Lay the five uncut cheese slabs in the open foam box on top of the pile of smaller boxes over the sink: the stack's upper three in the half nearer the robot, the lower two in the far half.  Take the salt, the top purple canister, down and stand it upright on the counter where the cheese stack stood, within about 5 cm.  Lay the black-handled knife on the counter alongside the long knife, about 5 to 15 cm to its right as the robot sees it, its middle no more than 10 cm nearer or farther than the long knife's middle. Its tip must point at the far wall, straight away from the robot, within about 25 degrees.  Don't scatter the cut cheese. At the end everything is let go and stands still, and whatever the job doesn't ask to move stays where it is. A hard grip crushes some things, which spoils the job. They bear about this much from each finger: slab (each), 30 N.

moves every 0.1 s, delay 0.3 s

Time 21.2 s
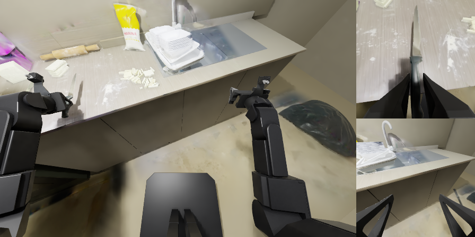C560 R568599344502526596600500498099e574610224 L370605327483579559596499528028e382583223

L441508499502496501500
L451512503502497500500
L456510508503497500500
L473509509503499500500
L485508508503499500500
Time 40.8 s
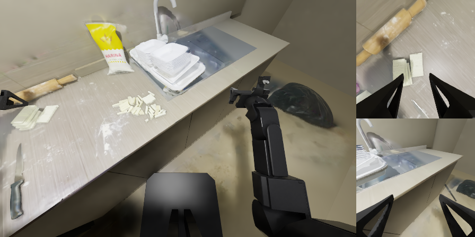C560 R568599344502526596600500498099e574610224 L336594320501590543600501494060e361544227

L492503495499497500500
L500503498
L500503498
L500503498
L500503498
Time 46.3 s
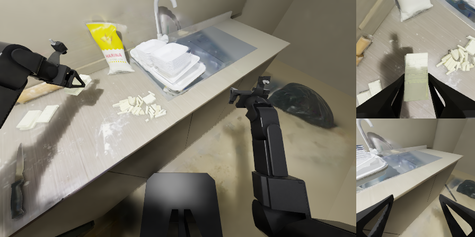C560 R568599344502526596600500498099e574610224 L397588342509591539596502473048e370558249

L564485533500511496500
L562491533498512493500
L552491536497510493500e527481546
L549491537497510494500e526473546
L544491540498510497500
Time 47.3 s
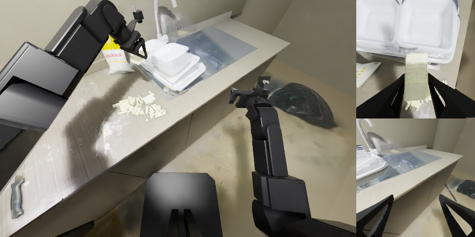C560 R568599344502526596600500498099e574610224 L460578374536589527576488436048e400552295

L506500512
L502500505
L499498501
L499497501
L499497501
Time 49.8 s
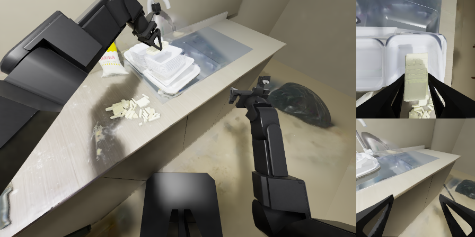C560 R568599344502526596600500498099e574610223 L473577385543588520569482430048e415542306

hold
hold
hold
hold
L501510503500499499500
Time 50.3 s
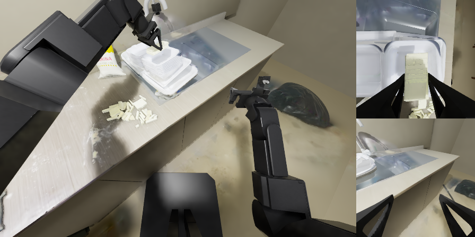C560 R568599344502526596600500498099e574610224 L473577385543588520569482430048e415542307

L502521506
L503527504
L506530501497499501500
L513526498497501501500
L514523498498502502500e512500505
L512522499e510499504
L509522498
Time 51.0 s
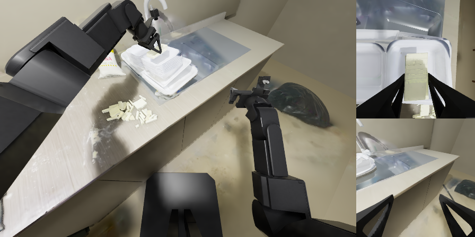C560 R568599344502526596600500498099e574610224 L472583388545587522571481432048e416543307

L509514498
L509509497
L508508497499501501523
L508508497499501501523
L508508497499502501514
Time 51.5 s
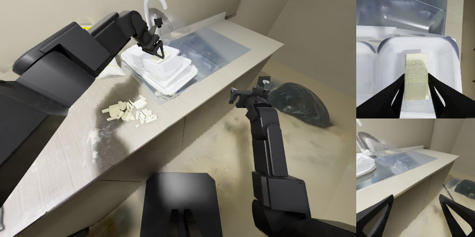C560 R568599344502526596600500498099e574610224 L474588388545587522571481432048e419544307

L507506497
L503504499
L499502500
hold
hold
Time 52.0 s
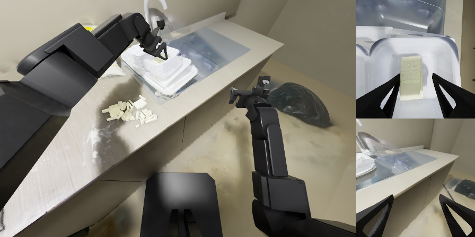C560 R568599344502526596600500498099e574610224 L476590387545587521570481431069e420544308

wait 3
L497486499
L494473497
L489458495
L479448494503499499500
L459457484505494501500
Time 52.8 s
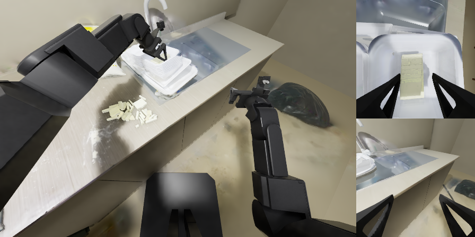C560 R568599344502526596600500498099e574610224 L475590386543588518570480431069e418544307

L449473472506491502500
L441491458505491504500e432501455
L440501452504491505500e435497450
L440499450504492507500
L443500450504492506500
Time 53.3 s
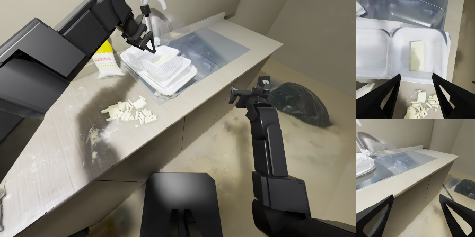C560 R568599344502526596600500498099e574610224 L460577378538589525577484439069e402543299

L443501452504492506500
L438498455504490506500
L435498460504489505500
L435501461503490505500
L435504464502490503500
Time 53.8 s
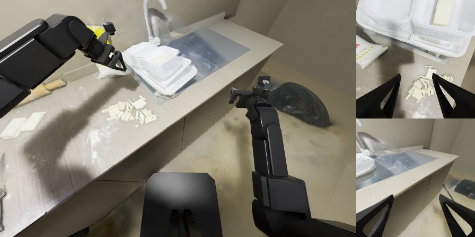C560 R568599344502526596600500498099e574610224 L430582356523591534588495453069e376542274

L435504467501491501500
L432505471500491501500
L430506474500489501500
L425508477500488501500
L425509477500489501500
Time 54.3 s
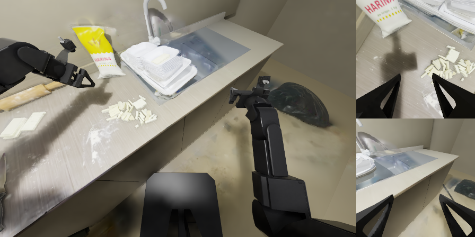C560 R568599344502526596600500498099e574610224 L399587339514591540594500467069e362533249

L423511478500488502500
L422512476499487502500
L423514474498487501500
L422513474499488502500
L425511476499488502500
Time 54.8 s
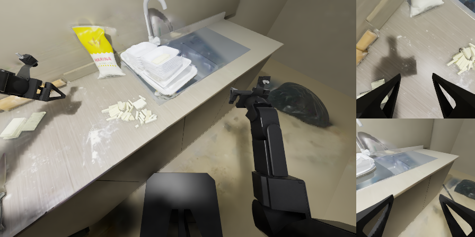C560 R568599344502526596600500498099e574610224 L368594329509590543598500481069e359523237

L428509476499488502500
L443505482500490501500
L458504486500492501500
L482503496501496500500
L495502499
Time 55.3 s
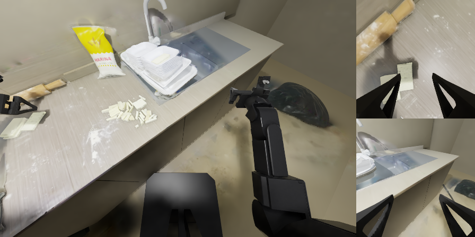C560 R568599344502526596600500498099e574610224 L336601319501591542600501496069e359521235

hold
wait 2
L502510508
L503520514
L505525518500500498495
L503520517501500499495
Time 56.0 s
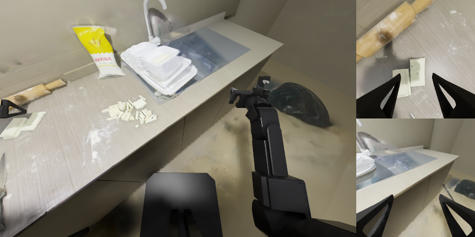C560 R568599344502526596600500498099e574610224 L328603317498590542600502501069e359523237

L495513510
L495510505
L496509505
L499511505
L500506504
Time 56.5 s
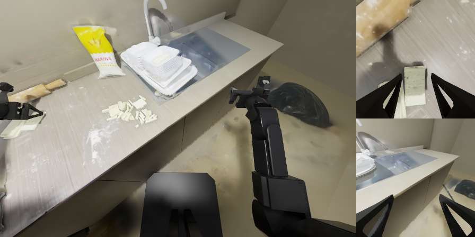C560 R568599344502526596600500498099e574610224 L330616322500591542600500500064e361533244

L500502501
L500500500499500500495
L500500500499500500495
L501501501499501500491
L502501501500501500491
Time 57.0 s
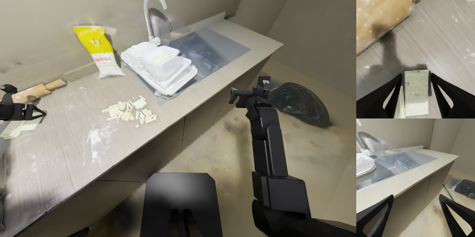C560 R568599344502526596600500498099e574610224 L329618324499590543600500501063e362536246

L502501501500500500491
L503499502500500499491
L502499501500500499495
L502500501500500500495
L502500501500500500495
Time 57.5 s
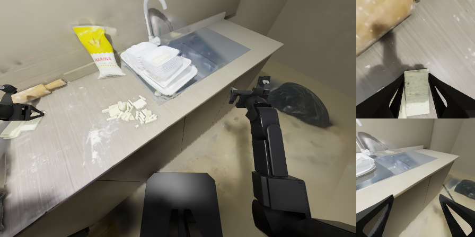C560 R568599344502526596600500498099e574610224 L328618323499590543600501501051e362536246

L502500501500501500506
hold
hold
L506487499
L510473498
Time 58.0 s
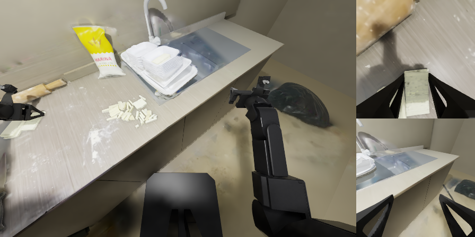C560 R568599344502526596600500498099e574610224 L329618324499590543600501501051e362535246

L512463497
L501456494
L496469495
L497482498
L494489499
L494489500
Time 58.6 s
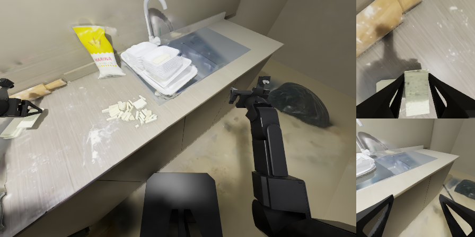C560 R568599344502526596600500498099e574610224 L335610323500591541600500500051e360529241

L493488500
L493488500
L493490499
L493492498
L496496499
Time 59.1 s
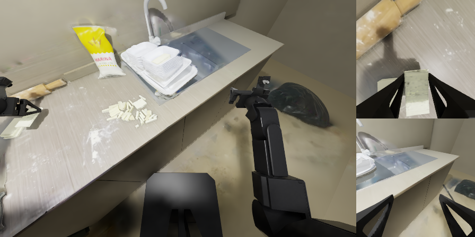C560 R568599344502526596600500498099e574610224 L335609323501591541600500499051e360528240

L498498500
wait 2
L513495504500501500500
L526491507500503500500
L550484514501509499500
L563480518501511499500
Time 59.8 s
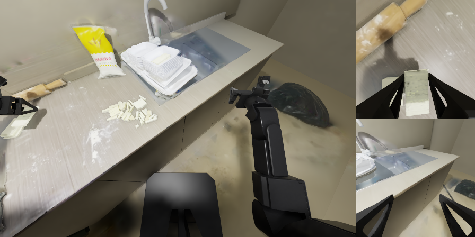C560 R568599344502526596600500498099e574610224 L334607323499591542600501501051e359526239

L574477521501512498500
L577473524502513499500
L577472524502514499500
L580474525503513498500
L583477528503513498500
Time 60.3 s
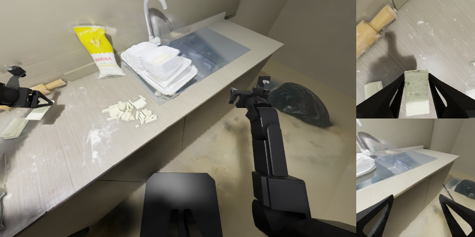C560 R568599344502526596600500498099e574610224 L357600327503592540600501491051e359524238

L585477526502515498500
L582476530503514498500e511533534
L578476531503513499500e515534540
L579480535503512496500
L574482535502512496500
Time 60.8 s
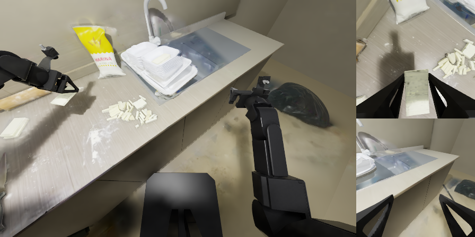C560 R568599344502526596600500498099e574610224 L390589336509592538597501474051e361530246

L568485537501512496500
L563490539499511496500
L558493543498509496500
L557494545498509496500
L556495546498509496500e542490553
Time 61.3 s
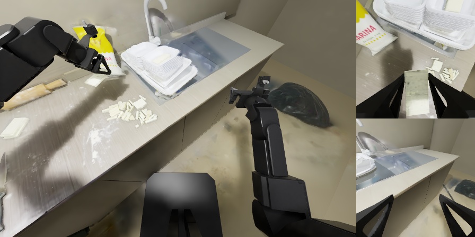C560 R568599344502526596600500498099e574610224 L424580352522591537590496456051e372542267

L555495546498508496500e545484551
L552494546498508497500
L554495545497508496500
L553497544497507497500
L551496543497507497500
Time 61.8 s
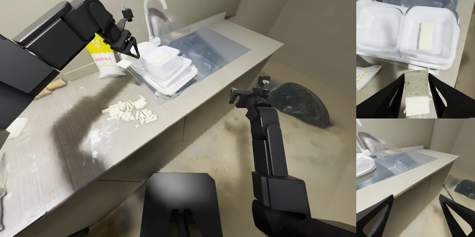C560 R568599344502526596600500498099e574610224 L449576370533589530581489443051e389542290

L538496534497505498500
L526498527497501499500
L511500514
L502501506
L502500501
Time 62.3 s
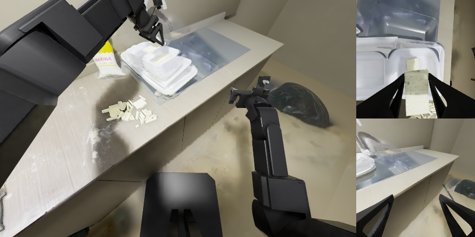C560 R568599344502526596600500498099e574610224 L476573390545587521569481430051e418535309

L503499501
L503499501
L503497501
L505496500
L505497500
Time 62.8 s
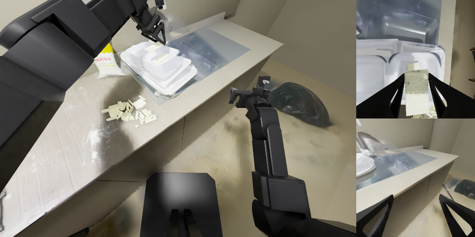C560 R568599344502526596600500498099e574610224 L476574392544588520571480432051e424532311

L504499499
L502499500
hold
hold
L500508502
